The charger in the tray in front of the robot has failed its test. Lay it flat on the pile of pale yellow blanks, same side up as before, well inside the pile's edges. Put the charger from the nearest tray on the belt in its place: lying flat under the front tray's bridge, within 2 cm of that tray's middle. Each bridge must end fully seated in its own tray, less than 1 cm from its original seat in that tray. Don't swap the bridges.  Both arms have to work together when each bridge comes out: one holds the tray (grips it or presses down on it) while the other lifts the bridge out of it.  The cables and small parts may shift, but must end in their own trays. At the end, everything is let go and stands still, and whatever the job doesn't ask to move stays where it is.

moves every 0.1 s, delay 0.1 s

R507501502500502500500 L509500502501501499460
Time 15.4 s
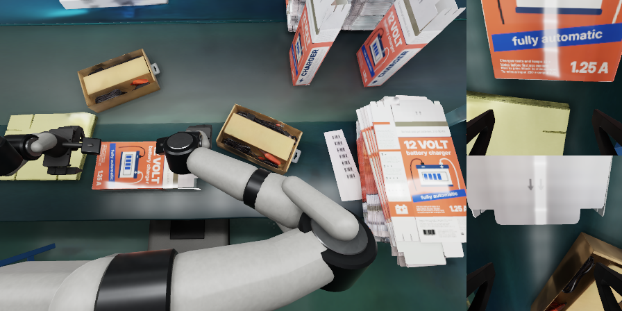C574 R473663299501600501501499600089e526575245 L380663300499600503501503400089e327577246

R516502504499503500500 L518501502502503498460
R526503507500505500500 L530501505503504498460
R533505508500507500500 L536502507504505498460
R532506507499507499500e500489492 L538502505503506497461e514508523
R532505508499507499500e499489494 L535502506504505497477e515505522
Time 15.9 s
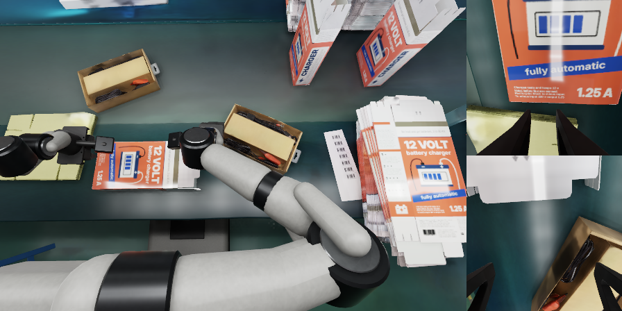C574 R482664301500600500508500600089e528573241 L392664302501600507496507400012e330581253

R532502511501507500500 L535499509505504497500
R533500513502507500500 L539499509505505497500
R527502508500506499500 L527500505503504498500
R525505505499505500500 L526500506503504498500
R527505506499506501500 L530501507504504498500
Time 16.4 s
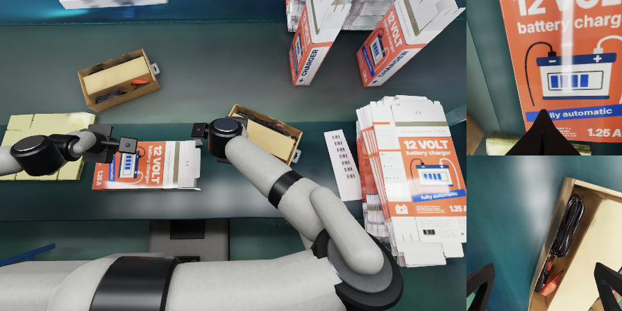C574 R496664306501600501519499598089e528570238 L407664305506599513490514402000e337586263

R537505508499508500500 L540501507504505497500
R526505504499505500500 L529501503502504497500e516505515
R523505504499505500500 L526502504503504497500e516504513
R527505506499506501500 L530502506504504498500
R536505509499508500500 L540500508505506497500
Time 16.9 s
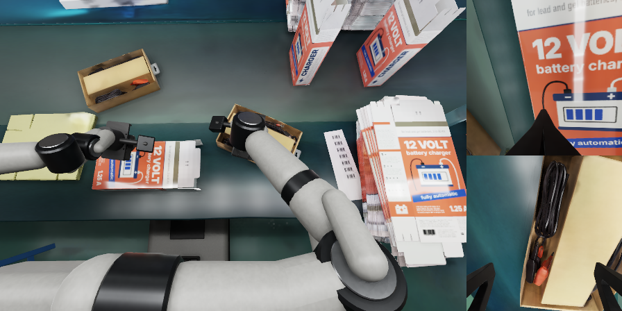C574 R508666310500600501528499596089e528570237 L421664309510598519485520403000e345590270

R524504503499505500500 L529500503503504498500
R521506502498505501500 L526502503503504498500
R525507505499506501500 L530503506503504498500
R533507507499507500500 L538503506504505497500
R518507503499504501500 L529501502502504497500
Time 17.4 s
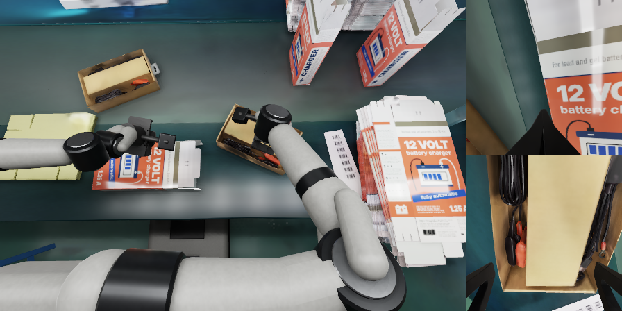C574 R524667314501600502539498592089e529571238 L437664313515596525479528406000e355594276

R510510502498502501500 L528502501502504498500
R508513503499502501500 L531503505503505498500
R512515503499503501500 L540502505504506497500
R509511502 L529501501503505497500
R503511501 L528501501503504497500
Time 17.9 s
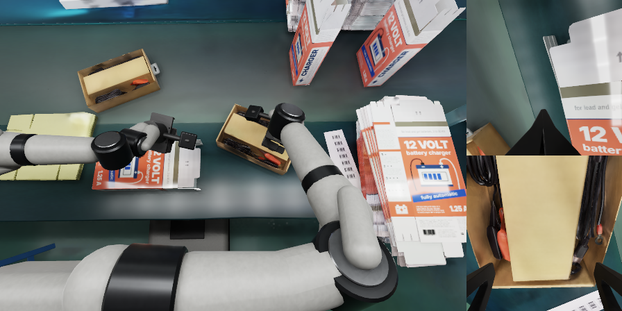C574 R531670316501600501544499590089e529574240 L452664316521593530474534410000e366598281

R499513502 L532503504503504497500
R500516501 L540502505504506497500
R500512501499501501500 L530500501502505498500
R500506501 L528501501503504498500
R500502502 L533503504503505497500
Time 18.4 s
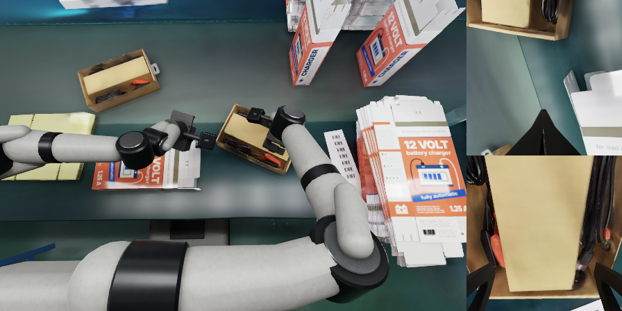C574 R532675316500600500545500590089e529576241 L466664319525591534470541414000e376601283

R500502501 L537504504503506497500
R500502500 L528501500502504497500
R500502500 L521505500502503498500
L519509500502503498500
L516511501502503499500
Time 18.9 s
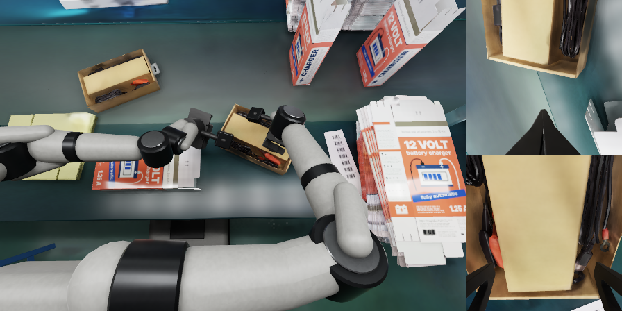C574 R532675316500600500545500589089e529577241 L478665322530588537467546418000e385603284

L516507498501503499500
L511504499
L507506498
L504508498
L504509498500502499500
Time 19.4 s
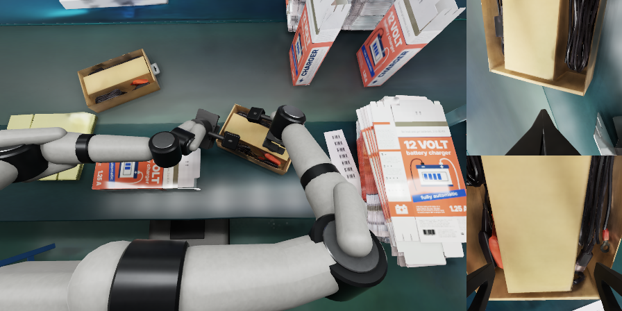C574 R532675316500600500545500589089e529577242 L483668323531587538466548419000e389605283

L504507498
L503507498
L503507498
L504507498
L504505497
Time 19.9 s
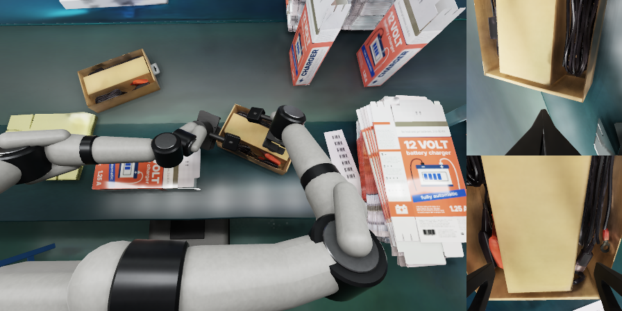C574 R532675316500600500545500589089e529577242 L483671323532587538465548419000e389607283

L503503497
L502502498
L502501498
L502502498
L501501498
L501501498
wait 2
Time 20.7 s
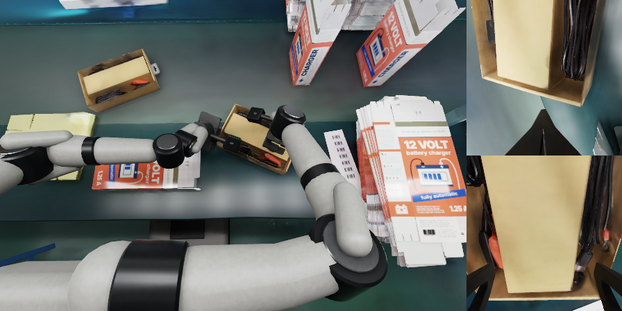C574 R532675316500600500545500589089e529577242 L484672323533587537465548420000e390608283

R499507498501499500500 L500505498
R498514496 L499509497501501500500
R498513496 L498516495
R499508498 L497518495500502500500
R500503500 L497512498
R500505499 L498510500
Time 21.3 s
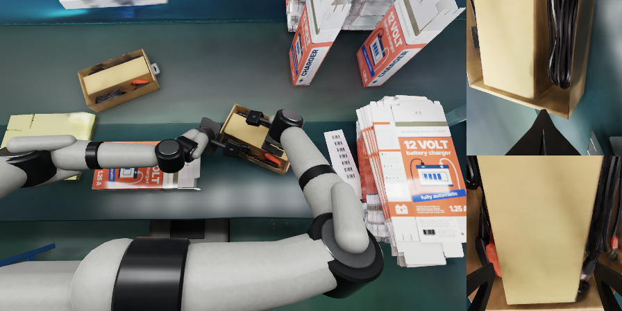C574 R531679316500600500544500590089e529578242 L484677320534586537463549421000e390611282

R499506499 L498511502
R499506499 L499510500
R500506500 L500506498
R500507500 L500503499
R500508499 L499504500
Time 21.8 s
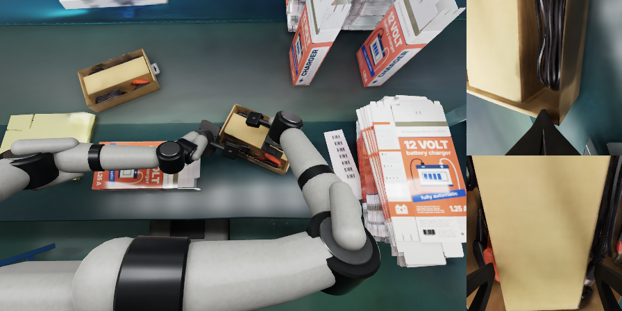C574 R531681315499600500545500589089e529580243 L483681320534586537463549421000e389613281

R500507500 L498505500
R500506500 L498506499
R500505501 L497508498
R500503501 L497508498
R501502501 L497507498
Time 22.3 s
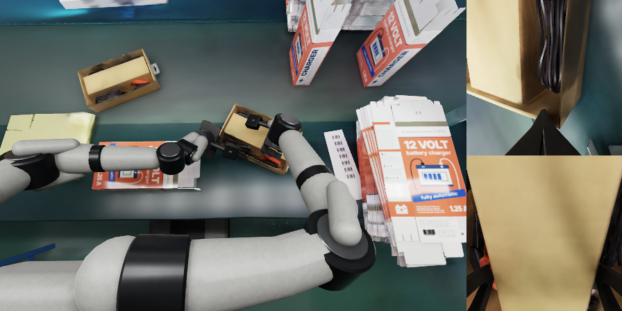C574 R531684315499600500545501590089e529581243 L484681321535585538463550422000e389613281

R501501501 L497506498
R501501500501499499480 L497506498
R500501500501499499480 L497506498
R500501500500499499490 L497506498
R500500500500500499491 L497506498
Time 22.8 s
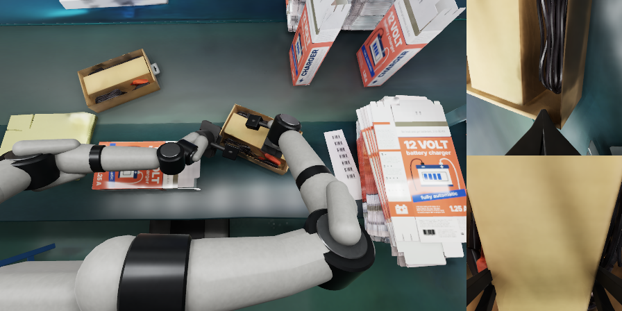C574 R531685315500600500544500590079e529582243 L484681321535585539463551422000e390613280

R499500499500500500492 L497506498
R499500500500499500492 L497506498
L497506498
L497506498
L497506498
L497506498
L497506498
L497506498
R501493500 L497506498
R501487501 L497506498
R502480501 L497506498
R501477501 L497506498
R502476500 L497506498
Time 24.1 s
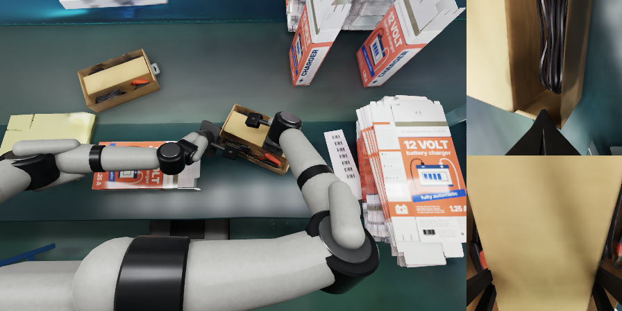C574 R531681316500600501543499590079e529579242 L484681321535585539463551422000e390613280

R502476500 L497506498
R502471499 L497506498
R501467498 L497506498
R504464504 L493498498
R507463510 L489490498
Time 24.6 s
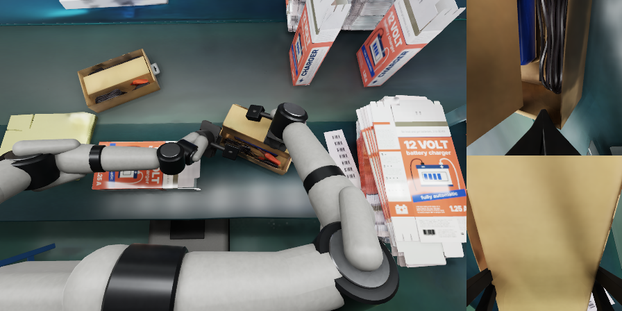C574 R532668316501600501543499590079e529573239 L484681321535585539463551422000e389613281

R510475516 L480482503
R512486521 L475474509
R510496517 L474476510
R503500518 L472478513
R505501519 L470479513
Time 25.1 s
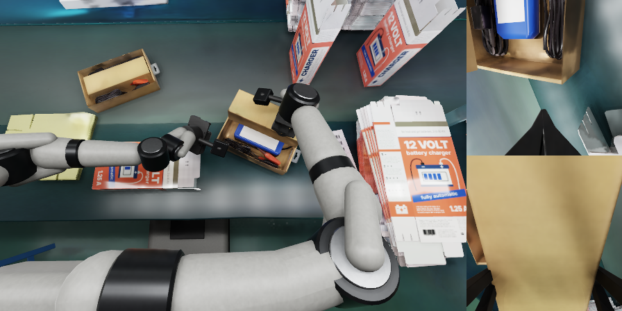C574 R536659324501600501544498590079e528572241 L475673321535586537462550422000e380607282

R506502517 L472480514
R506502519 L474482513
R508502524 L475484511499499501500
R509501526 L473488512498497500500
R508502526 L472491514498495500500
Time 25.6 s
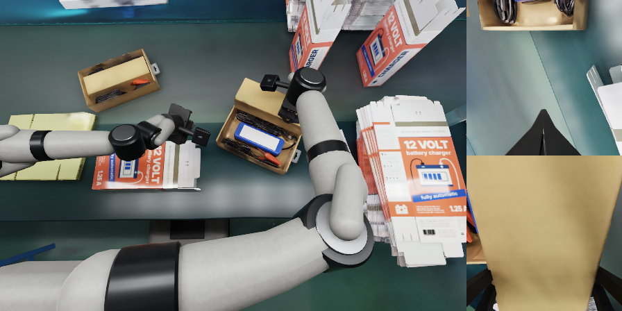C574 R542659334502600502544498590079e526578250 L463665327534586538463549421000e369600282

R507506525 L472496513497495500540
R507509525 L473498513496494500540
R503519518 L473498513496494499540
R499527513 L474500511496494499540
R496536505 L471501513495493499540
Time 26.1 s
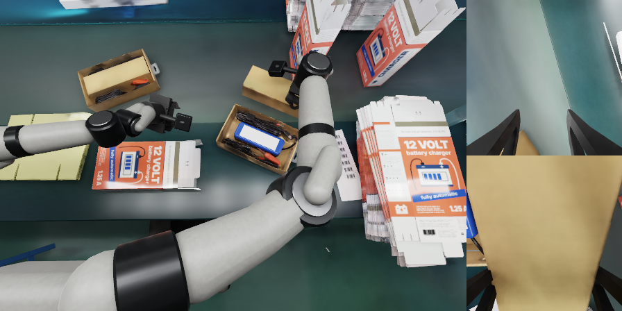C574 R548662346502600502544497590079e520587261 L449663334531587537472546416050e360597279

R495539501 L468502513494492499532
R496540499 L465502515495492499516
R498527500 L476502510496495499505
R497520501 L479503508496495499500
R498517502 L478502509496494499500
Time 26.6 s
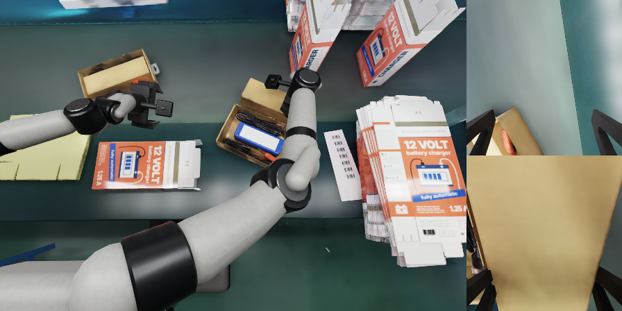C574 R547678346501600500543500590079e516596266 L436663340530589535482541411088e353596276

R498516502 L473502512496493499500
R498517499 L470503513495493500500
R498513500 L471503511495493500500
R498509501 L472502512495493499500
R498505501501500501514 L469502514495493498500
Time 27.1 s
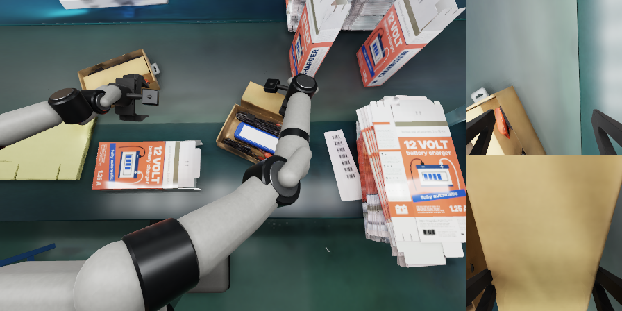C574 R547684347501600500543499590079e513600268 L425664346528590533493536407088e349596274

R499502501501500501512 L465503515494492499500
R500501500501500500509 L463503515494491499500
L478502509496495499500
R501497499 L481502507497496499500
R501492500 L479501509496495499500
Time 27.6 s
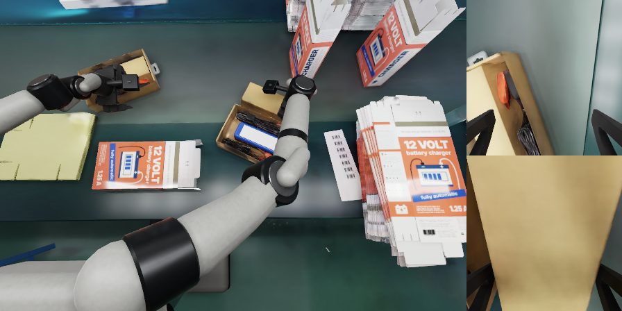C574 R547685347501600501543499590088e513600268 L410664353526592530504530405088e346595272

R502486499 L474501512495493499500
R502481500 L471500513496493499500
R500471502 L474501511496494498500
R496465503 L474502511495494498500
R486467505 L477502509496494499500
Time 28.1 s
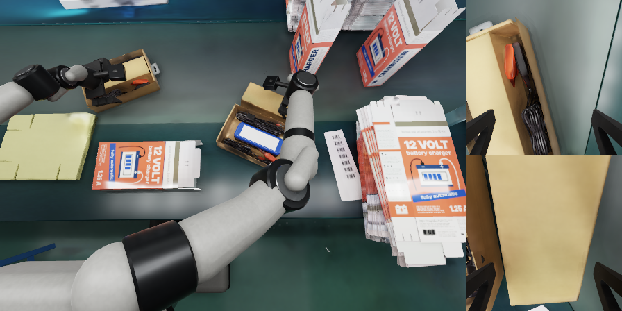C574 R546678347501600501543498590088e516596266 L398665359525593527514524404088e345594272

R478471507 L482501507497495499500
R471475507 L485500506496496498500
R482484504 L489500504497497499500
R484483504 L487500506497496499500
R479482503 L481500510497495498500
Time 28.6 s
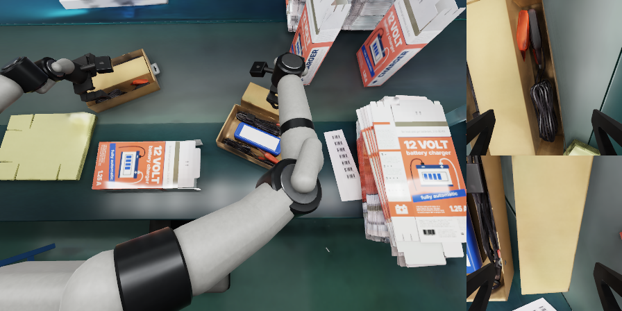C574 R535667350501600502543497590088e518590264 L389666363523594525522520404088e345594272

R471483506501498501500 L474499513496494498500
R469485509503496501500 L473500512496493499500
R471494507503496500460 L477502512496494499500
R474498506503496499460 L481501513497495498500
R472500508504494499460 L479504512496495498500
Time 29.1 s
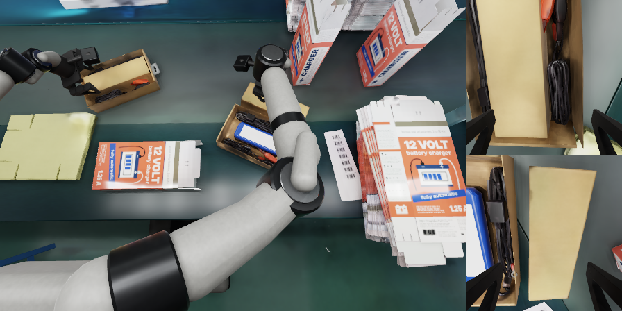C574 R523662353501600504539496592065e517587264 L377667369523595521533513406088e348595274

R470500509505494500460 L479507511496494498500
R468500509505494500462 L484514509497495498500
R468501508505494500477 L489520507498497498500
R465502508505493500500 L497516502497499499500
R462502509506492500500 L501508498
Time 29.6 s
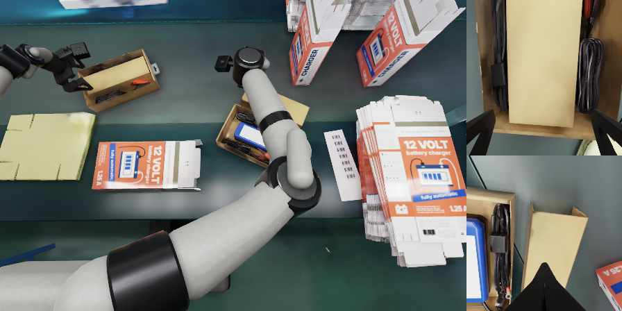C574 R509662357502599513529487595000e516588265 L366673374523595520541509409088e353598278

R460504509506491499500 L504500500
R473503507504494499500 L502498501
R473503506504495500500 L501497502
R469502508505494499500 L502497502
R460505508505492499500 L501498501
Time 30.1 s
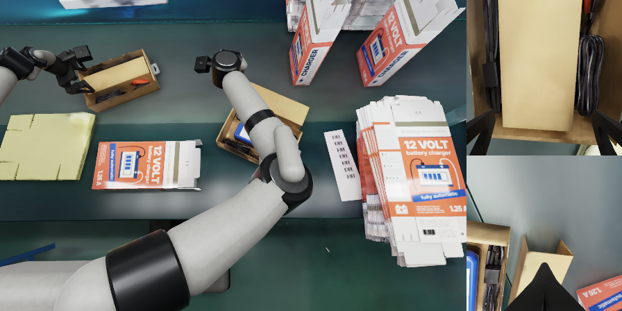C574 R495662362501598522518478596000e514590267 L367675374523595519540508409088e355599279

R468504505503494500500 L500499500
R471502506504494500500
R470503508505493499500 L500500500
R461505508505492499500 L500501500
R468504504504494500500
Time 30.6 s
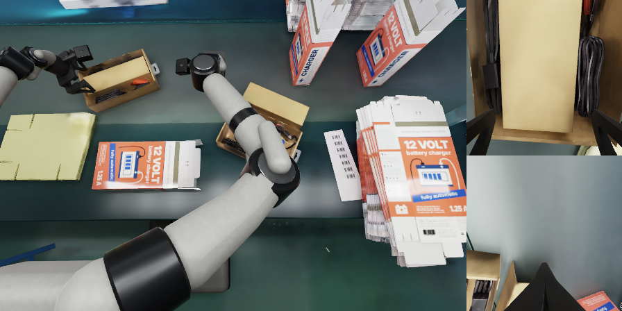C574 R480663366500595530506470595000e510593270 L367675374523595519540508409088e355599279

R471504505504494500500
R470504507505494499500 L500502500
R460505508505492500500 L500502500
R471506504503494500500 L501502499
R475505505503494500500 L501502499
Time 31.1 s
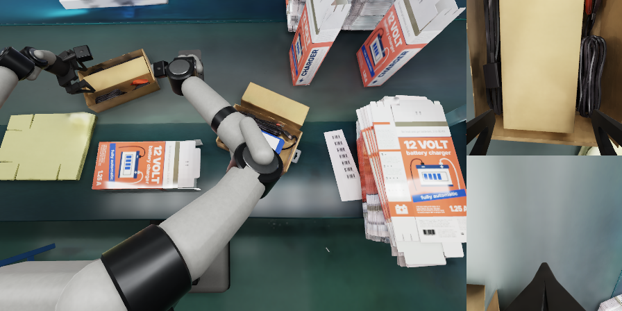C574 R463664370497592538495462592000e504596274 L367675374524595519540508409088e356599279

R471505508505493499500 L501502500
R461505508506492499500 L500502500
R468505503503493500500
R471504504503494500500 L499501501
R472504508505494499500 L500502500
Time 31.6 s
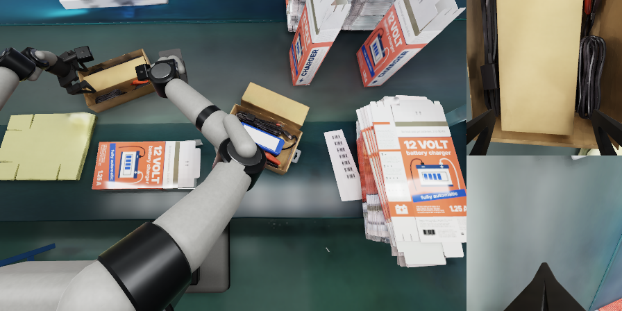C574 R449665373494589545484455588000e498599277 L367676374524595518540508409088e356599279

R462506508505492499500 L501502500
R468505503503493500500
R470505504503493500500 L500501500
R470506508505493499500 L499502500
R466507507505493500500 L499502500
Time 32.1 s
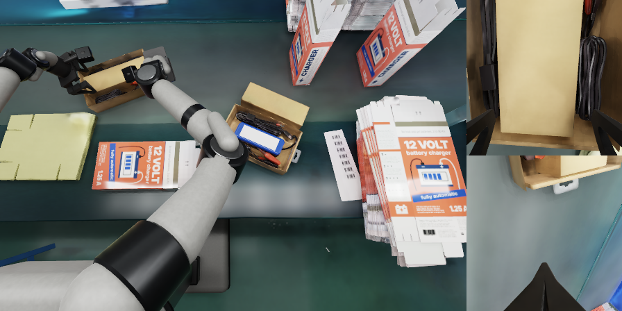C574 R437666378491585551474448582000e490602281 L367676374524595518540507409088e356599279

R468504503503494500500
R477508502502495500500 L500501501
R484511502502496500500
R486512501502497500500
R488508501
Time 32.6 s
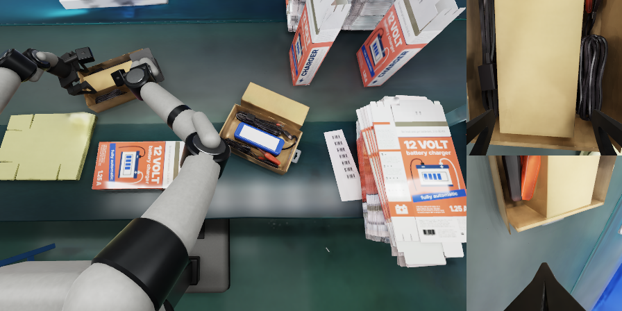C574 R425669380487582555467444576000e482605283 L367677374524595518540507409088e356600280

R490507500 L499501500
R493508500500498500500
R497508500
R498507500 L500501501
R497505500
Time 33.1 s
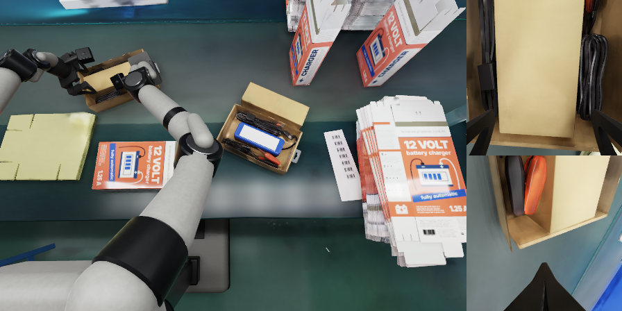C574 R423673381486582555465444575000e478606283 L367677374524595518540507409088e356600280

R496506500
R496506500
R497504500
R498502500
hold
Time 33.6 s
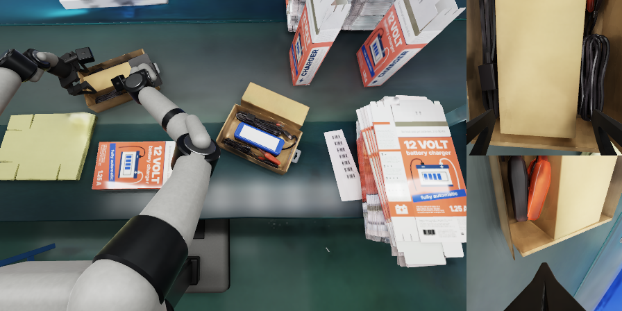C574 R422675381486582555465444575000e477608283 L367677374524595518540507409088e357600280

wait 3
R497504501501500501500 L500502502
R496507502 L500504504500502500500
R496512502 L502505502
R495513502 L504505500
R496513501 L502506499
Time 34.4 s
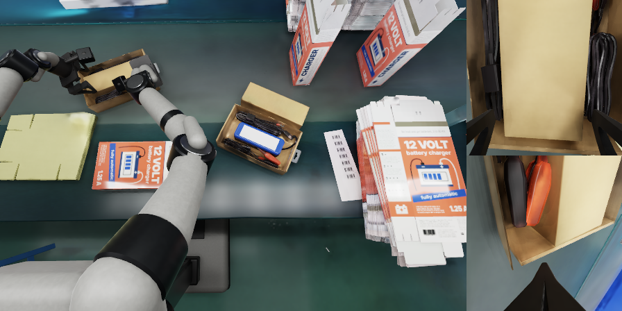C574 R421678382486581556466443574000e474609283 L367679376524595518539508408088e359600281

R496512499 L500507499
R498507499 L500505499
R499504499 L501506499
R499503499 L502506500
R500503499 L501507500
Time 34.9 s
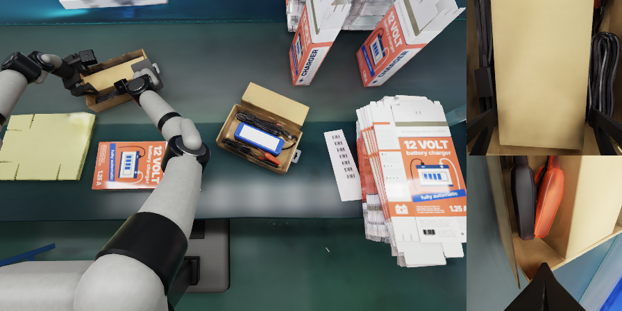C574 R420682382486581556466443574000e471610283 L367681376524595518539508408088e361602282

R500504498 L501506499
R501505498 L501505500
R501507497 L501505500
R501507497 L501504500
R501507497 L501503500
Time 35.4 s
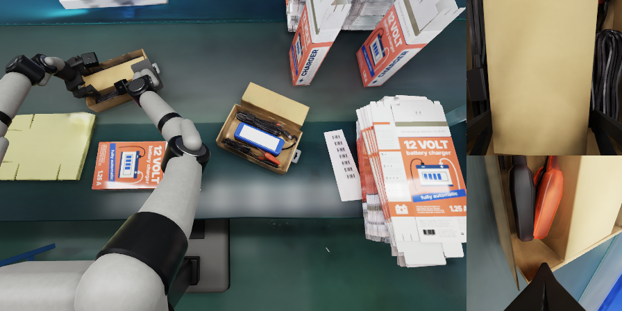C574 R420682383485581557466442574000e471611283 L367684375524595518539507408088e363603282

R501506497
R501507496 L500501501500500500481
R501507496 L500501501500500500481
R501506496 L501501500499500500489
R502506497 L501502499499500500490
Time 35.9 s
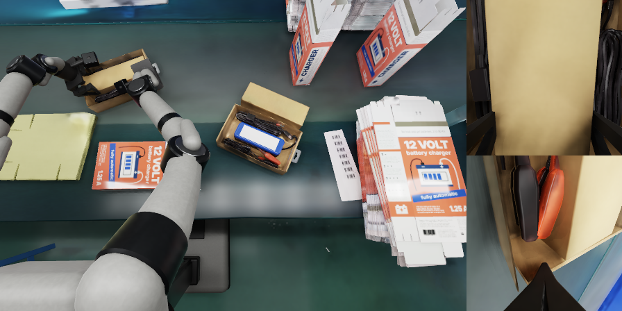C574 R420682383485581557466442573000e471611283 L367684376524595518539508408080e364603283

R502506497 L501501499500500500491
R502506497 L501501499500500499491
R501506497
R502506497
R502506497
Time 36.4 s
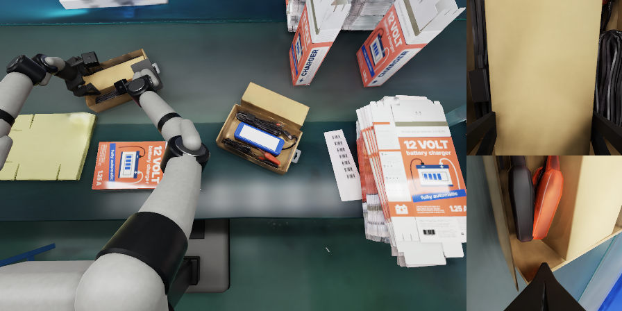C574 R420682383485581557466441574000e471611283 L367684376524595518539508408079e364603283

R502506497
R502505497
R502506497
R501505497
R502506497
R502505497
R502506497
R502506497
R502506497 L500496501
R502506497 L499492502
R502506497 L499487502
R502505497 L499483504
R502506497 L498480505
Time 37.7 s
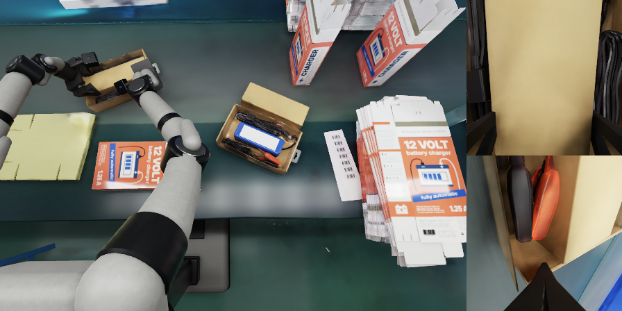C574 R420682383485581557466441574000e471611283 L367684375525595517539506408079e363603283

R502506497 L498477506
R502506497 L497476507
R502506497 L498476507
R502506497 L498476507
R502506497 L498476507
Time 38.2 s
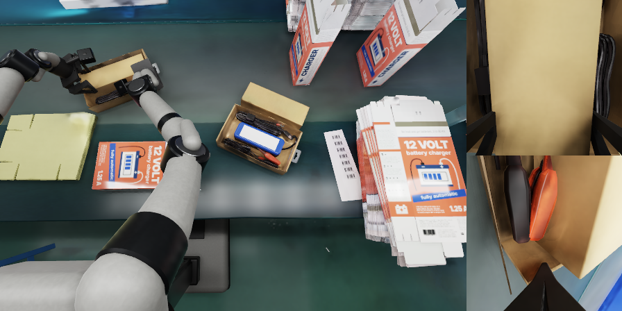C574 R420682383485581557466441574000e471611283 L367679375525595516539505408079e360600281

R502506497 L498475506
R502505497 L498474506
R502505497 L497469505
R502506497 L496464503
R510497497 L493465503
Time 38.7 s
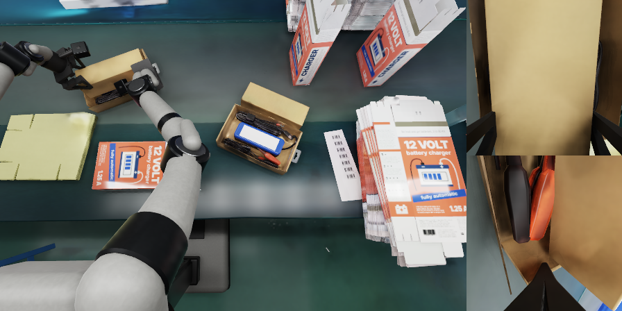C574 R420682383485581557466441574000e472611283 L367671374526595516539505408079e356597280

R518489497 L488469502502499502490
R530481497 L490478497502500502490
R536473500 L497482494
R536471499 L499484493502502501490
R526483499 L496486498
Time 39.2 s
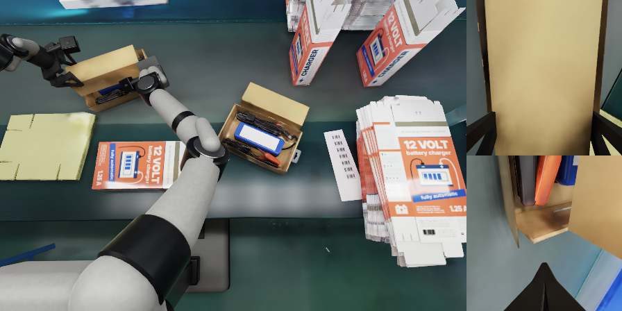C574 R428675380483581556466442574000e483608281 L366663371526595515537505407079e349593276

R525485497 L498488496503501501490
R527481493 L504490491503502501490
R532476494 L506491488502503501490
R536478496 L505492485502503501490
R532483493499502499500 L505492481503503501490
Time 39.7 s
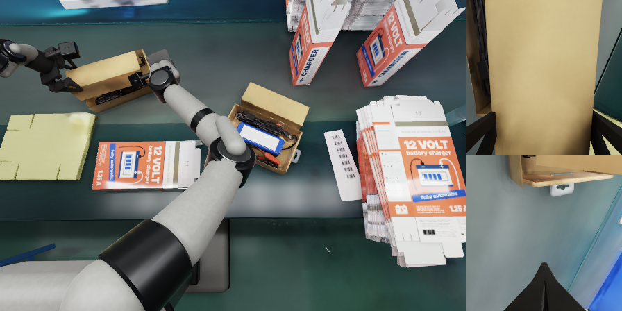C574 R440666378484581557466441573000e495602278 L368661365526595514532505405079e343590271

R528488489497503500500 L507494478502504501490
R528490487496505500500 L506495478502504501490
R531495482494507500540 L508494475502504501490
R533499478493509500540 L510494472502505501490
R535501477493510499540 L510494471502506501490
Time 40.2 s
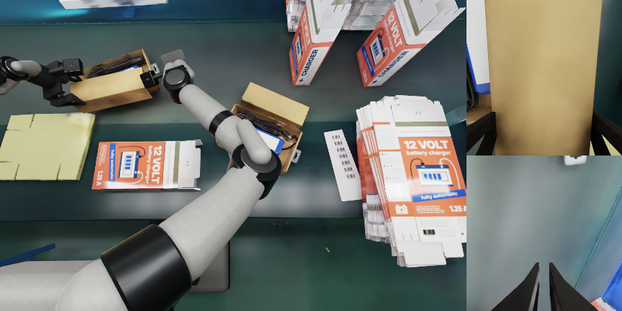C574 R453662372486584553472445579019e505596273 L375661351528595512522506403079e336587264

R523500485495507499540 L504494484502503501490
R519499487495506500532 L503495487502502501490
R520498484495507501517 L506497485503503501490
R525499481494508500500 L507506483502503500490
R529501481493508499500 L504514489502502500490
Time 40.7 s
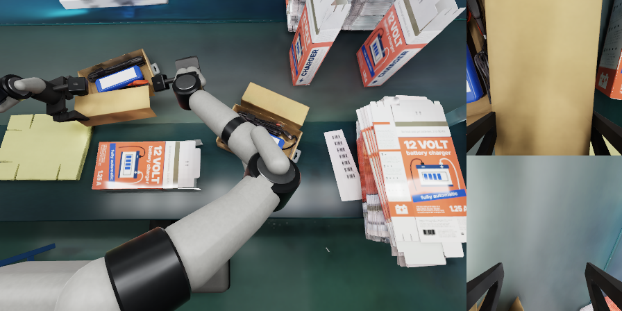C574 R464663364491588547483453586073e512593268 L379662339529595510515506401079e331584258

R529501478493509500500 L501525496
R531500477493510501500 L501532500
R533501475492510500500 L501534504
R523501483494507500500 L500520503
R518500485495506500500 L501512503
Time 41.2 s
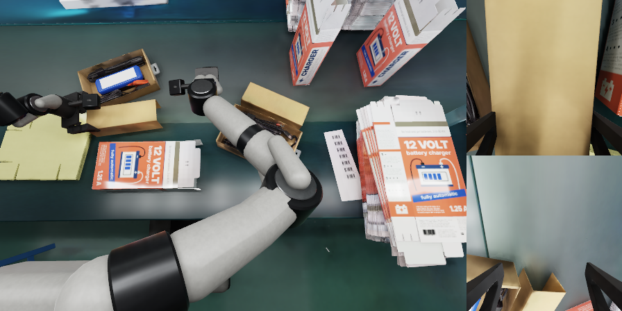C574 R478665354497593537497462593073e518588262 L380677335530595509514505401079e332590258

R518500482494507501500 L500509507
R524501480493508500500 L499509508503500501490
R528501480493508500500 L499509506
R525500479494508501500 L499504507
R524500479494508501500 L499502507
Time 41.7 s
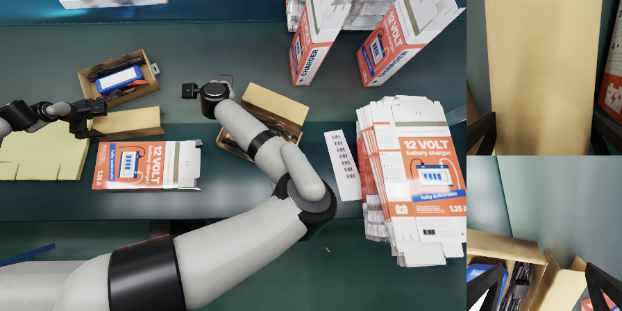C574 R487666346499596529508471595073e521585257 L380684334529595508513505401079e333594259

R528501478493509500500 L499499508503500500514
R530502475491511501500 L499497508503500501511
R531501473491511501500 L498497507502499501508
R520500483495507500500 L499496506
R517499485496506500500 L498493506
